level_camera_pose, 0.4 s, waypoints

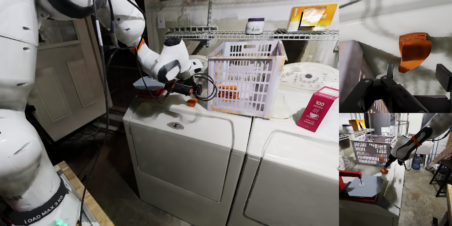R 107 393 813, 29 87 40, -81 0 59, 64. Camera 449, -2 52 85, 100 4 0
R527598453529587540419500559064

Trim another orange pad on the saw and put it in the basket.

R525606453530586542418500558065
